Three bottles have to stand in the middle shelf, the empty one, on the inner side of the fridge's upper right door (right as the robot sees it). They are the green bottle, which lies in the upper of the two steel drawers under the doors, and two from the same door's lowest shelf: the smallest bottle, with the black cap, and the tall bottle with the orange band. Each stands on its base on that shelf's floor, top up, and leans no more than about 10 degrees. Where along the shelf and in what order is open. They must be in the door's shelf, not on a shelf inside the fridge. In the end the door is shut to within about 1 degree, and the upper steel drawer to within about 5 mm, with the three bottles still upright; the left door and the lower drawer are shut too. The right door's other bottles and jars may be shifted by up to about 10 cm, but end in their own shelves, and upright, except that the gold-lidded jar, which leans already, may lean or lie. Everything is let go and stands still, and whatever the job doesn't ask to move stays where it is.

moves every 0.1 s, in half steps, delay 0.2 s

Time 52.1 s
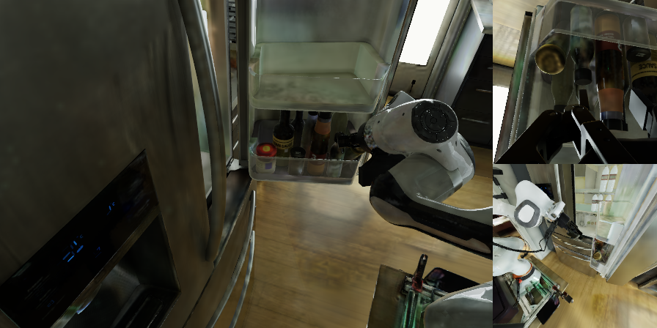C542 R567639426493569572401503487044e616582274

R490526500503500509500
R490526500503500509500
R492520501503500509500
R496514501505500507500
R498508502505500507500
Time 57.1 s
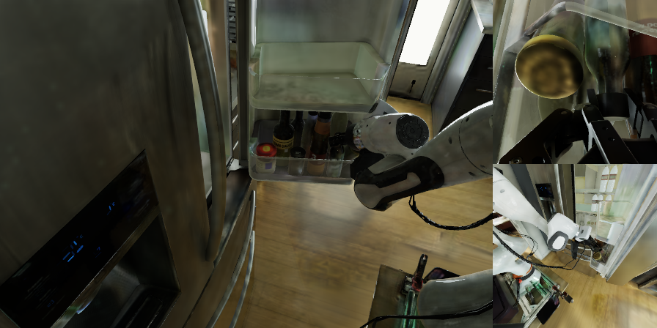C542 R568660458482564575404505473030e600568321

R499482484508500499490
R498470477514500498490
R499458473519500497490
R501450472521504498490
R505446474523506496490
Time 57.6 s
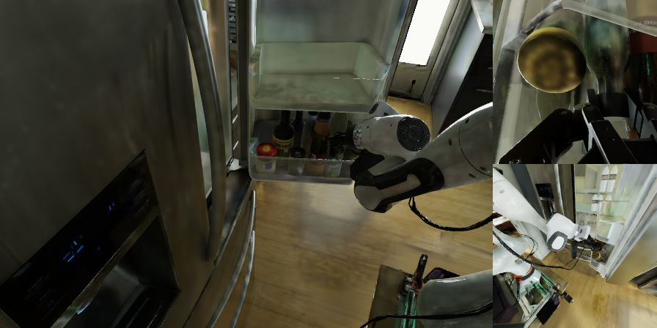C542 R567659457481561577404505472030e600568319

R506444477523510496490
R509444481523510496490
R511440482527514497490
R511434482529516497490
R509430469533518498490
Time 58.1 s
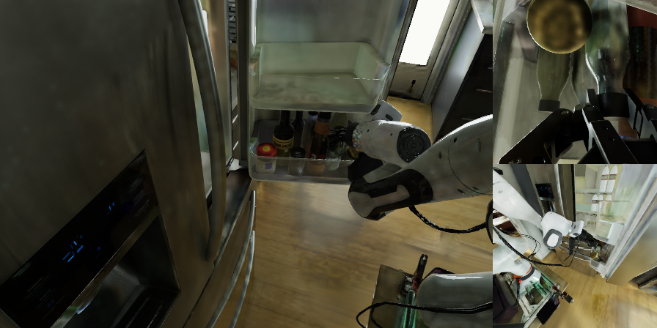C542 R565650454483552584403508476030e593569311

R508428457535520498490
R508434445535520500490
R509442437530520501490
R509446437526518503490
R511448439522518502490
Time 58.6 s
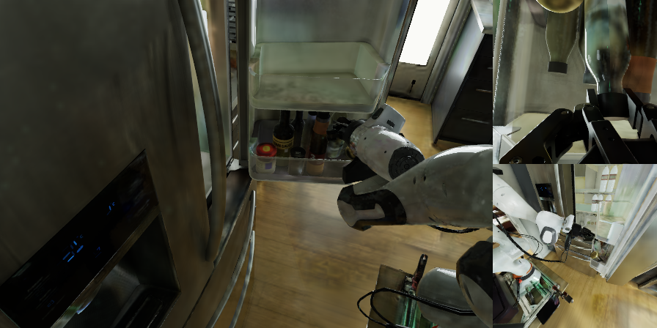C542 R564640449490536593402510485030e582575299

R508436441515518505490
R507428438509518508490
R505418440505518509490
R504408442503518509490
R506406440501516508490
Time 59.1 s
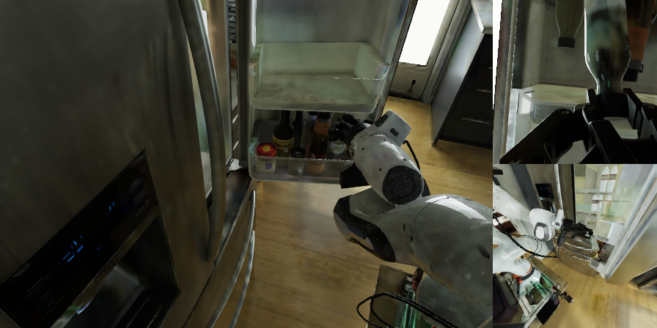C542 R564630440497528596401509494030e576585280

R504404442501514508490
R502398433503512507490
R500394429505510505490
R498388418508508503490
R499382413511508504490
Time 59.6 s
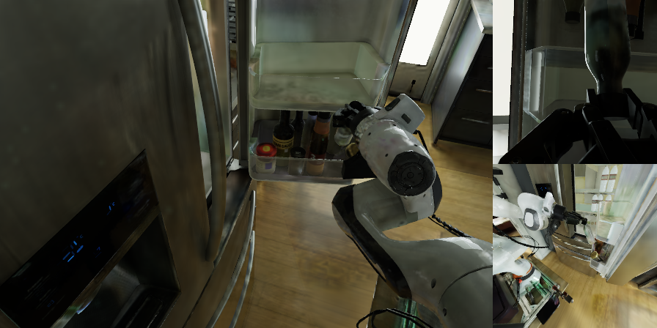C542 R564614430502528596400505500030e582599261

R498376416514508502490
R502370421516508501490
R504392444514508500490
R504414464511508498490
R505450485505508497490
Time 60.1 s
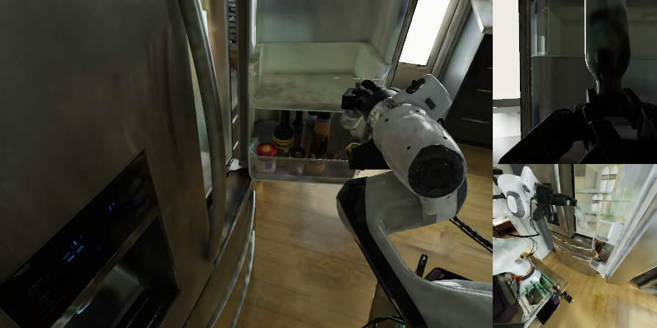C542 R563591416503520598400500502030e586615249

R507474497501508496490
R509488506499508496490
R511492508499508496490
R509494508499508494490
R507494505499508496490
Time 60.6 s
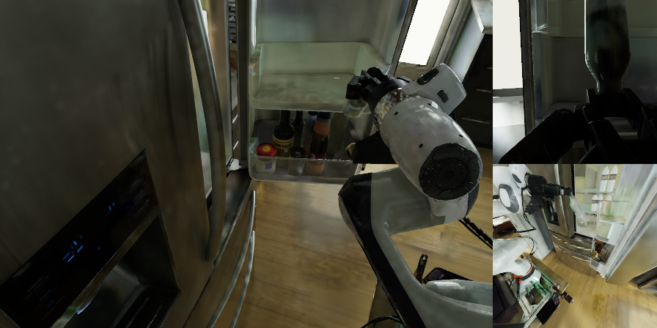C542 R563584412503516599400499503030e586619247

R505494505501506496490
R502494502
hold
R496502499
R496504499
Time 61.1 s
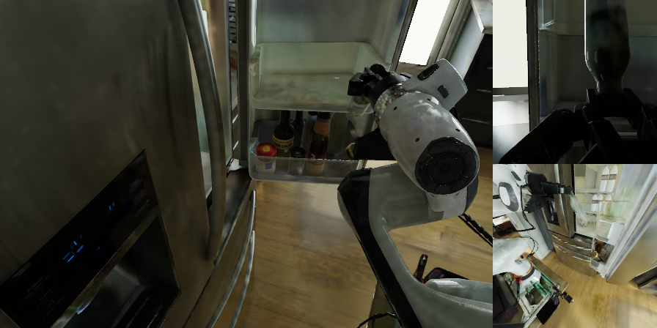C542 R564582413506516599400501506030e583620248

hold
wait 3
R503470505506502503490
R502438511510504504490
R506404534515506507490
R508382558519508509490
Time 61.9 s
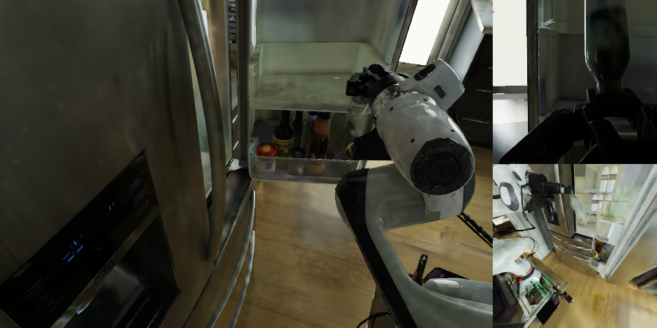C542 R563582413507515599400502506030e581619249

R508382591518510511490
R508388615518510513490
R506412627514508513490
R502434628512506514490
R496478613502502514490
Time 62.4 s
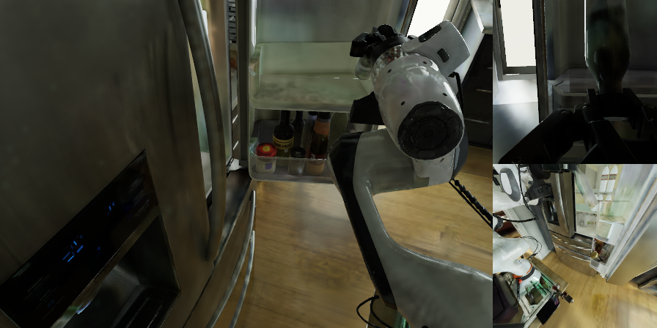C542 R566564421514505599401498515030e570613257

R493512596494500513490
R490542578479496513490
R489560563468494511490
R491566563457494511490
R488564567452492510490
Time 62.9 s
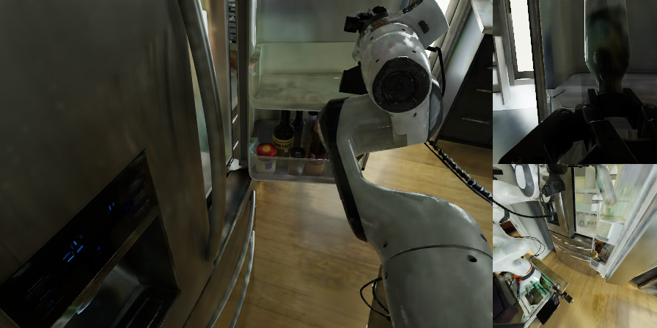C542 R568565439520510598402495520030e562602272

R487560575448490507490
R489554583448490507490
R494552590448488507490
R497552595450490507490
R498556591454490506490
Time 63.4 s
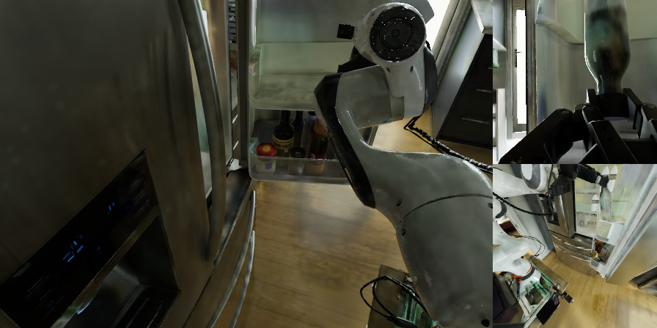C542 R568578448519539590402497522030e566591280

R493560586459490505490
R489556565471490505490
R486552544483492503490
R487532526491492503490
R487518514496494499490
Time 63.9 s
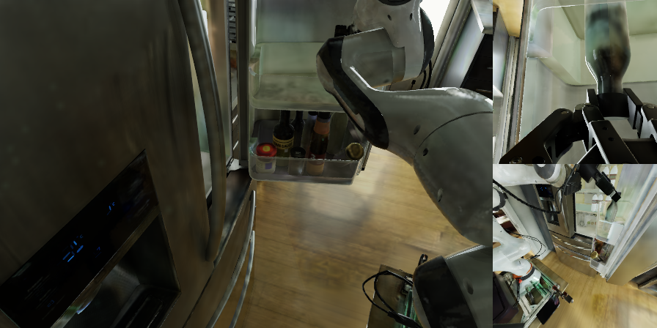C542 R569590460515561578402499520030e572580295

R488508508
R488508508
R490508508498496500523
R492508509498496500523
R493508507498496502523
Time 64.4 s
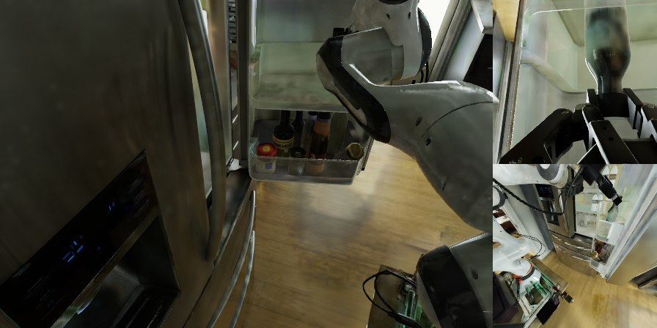C542 R568592462514563577402500518030e574579298

R495508507498498502516
R497506506498498502508
R497502504
hold
hold
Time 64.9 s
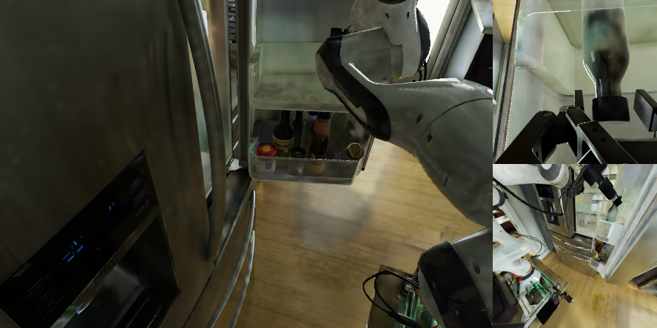C542 R568593463513564576402499517053e574578299

hold
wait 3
R496496475502500498500
R492492454502498498500
R488498429504496499500
R492508407506496499500
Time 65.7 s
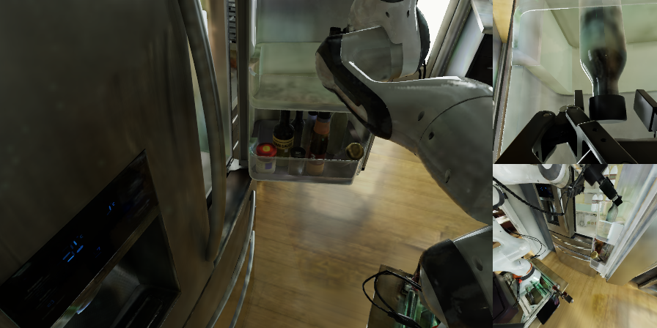C542 R567593463512564576401499516053e575578298

R493526399506494499500
R494540395508492499500
R497554404510492500500
R499562413512492500500
R503572425512492500506
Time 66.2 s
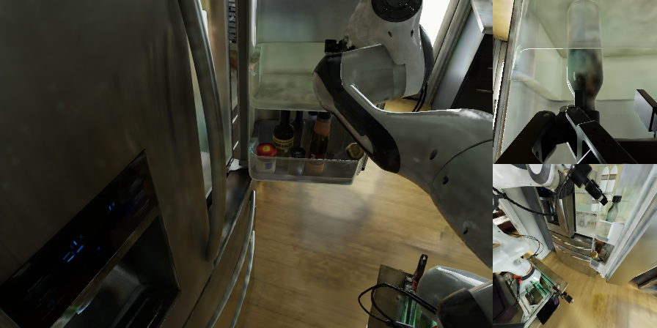C542 R561595449509562578401500511053e576582286

R505578436512490500506
R509584449510490502511
R509590459510490502506
R508588467508492503505
R506592479508492503500
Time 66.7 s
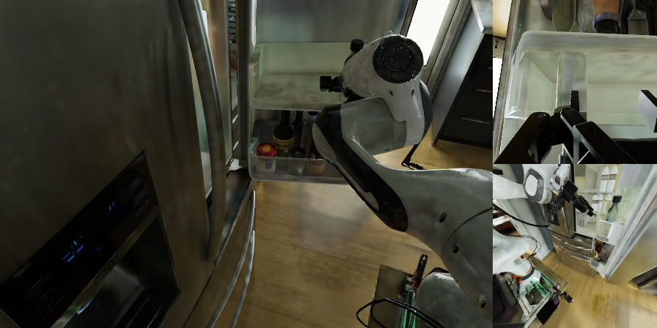C542 R558608438504559581400501504062e580588273

R504594487506492503500
R503592492506492503500
R502594502504492503500
R501588508501492504500
R500580512499492504500
